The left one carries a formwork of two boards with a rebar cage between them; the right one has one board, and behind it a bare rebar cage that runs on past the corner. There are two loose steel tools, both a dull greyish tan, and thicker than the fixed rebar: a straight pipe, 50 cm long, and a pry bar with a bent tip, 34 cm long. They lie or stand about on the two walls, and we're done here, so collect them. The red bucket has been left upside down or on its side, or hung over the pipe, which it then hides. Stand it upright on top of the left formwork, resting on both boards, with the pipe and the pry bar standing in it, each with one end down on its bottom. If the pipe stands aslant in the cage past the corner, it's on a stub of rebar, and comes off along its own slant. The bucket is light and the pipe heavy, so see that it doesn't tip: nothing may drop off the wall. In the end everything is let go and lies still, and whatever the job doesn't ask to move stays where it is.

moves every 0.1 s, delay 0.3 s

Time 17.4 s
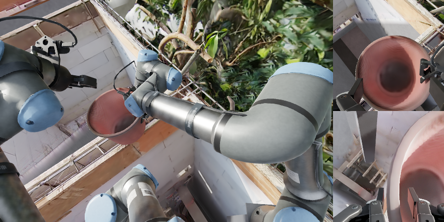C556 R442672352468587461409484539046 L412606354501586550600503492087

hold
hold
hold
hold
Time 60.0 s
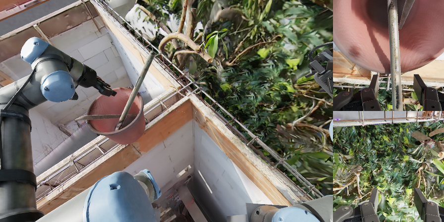C556 R598610340505589546444464575051 L421637371528593525434500575050

done
